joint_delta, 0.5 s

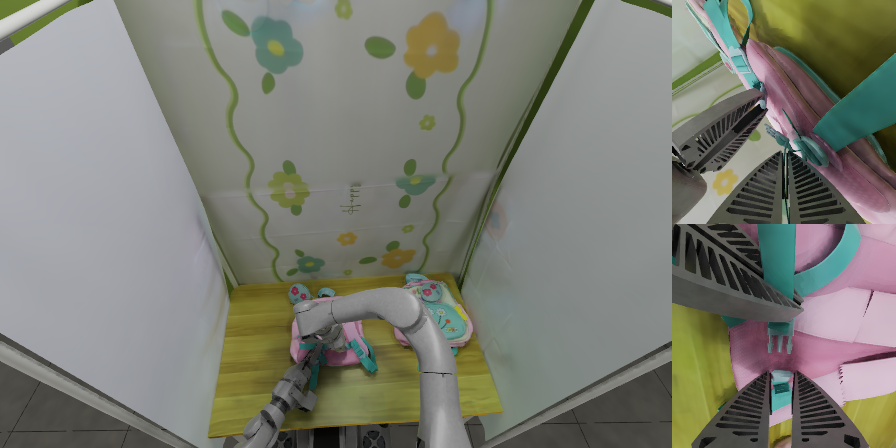R joints 38 -4 -118 -100 70 -77 25, 445 -67 75, 14 -29 -95, 99 12 11, 27. L joints 109 30 17 -133 111 -2 -11, 435 25 86, 85 -46 -24, 8 57 -82, 3. Camera -46 -18 1259, 68 -2 -73, -2 -100 1

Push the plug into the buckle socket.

R504752393704480484648515 L500500500500500500500497
